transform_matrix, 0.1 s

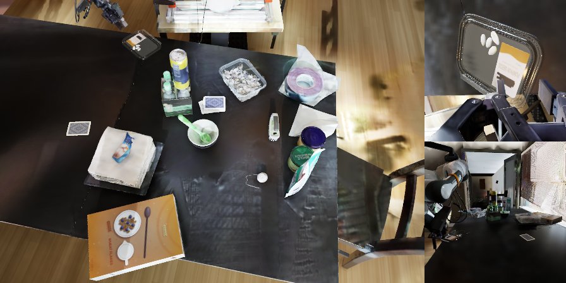R 119 -462 63, 35 55 -76, -37 -66 -65, 43. Camera 1186 -33 950, -46 0 -89, -1 100 0
matrix: 0.862 -0.372 0.345 0.119 -0.507 -0.661 0.553 -0.462 0.022 -0.652 -0.758 0.063; gripper: 0.043

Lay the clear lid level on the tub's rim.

matrix: 0.900 -0.285 0.331 0.095 -0.436 -0.554 0.709 -0.455 -0.018 -0.782 -0.623 0.052; gripper: 0.028
